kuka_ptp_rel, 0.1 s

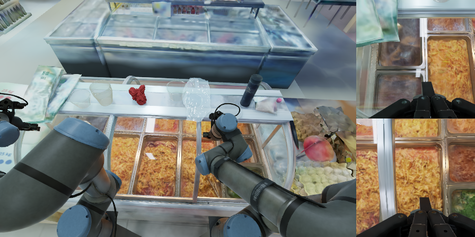R joints -60 -81 -138 -33 80 28, 448 -247 593, 35 0 -94, 0 -100 1, 0. L joints -19 -79 -119 -62 64 67, 376 626 717, 46 0 -89, 1 -100 1, 1. Camera -66 -61 1406, 62 1 -78, 4 -100 2

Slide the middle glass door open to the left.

R: PTP_REL {A1 -0.07, A2 -2.31, A3 -0.39, A4 2.87, A5 -0.03, A6 -0.12}
L: PTP_REL {A1 0.79, A2 -3.82, A3 1.43, A4 1.91, A5 0.10, A6 0.93}
L: GRIP(0.1)
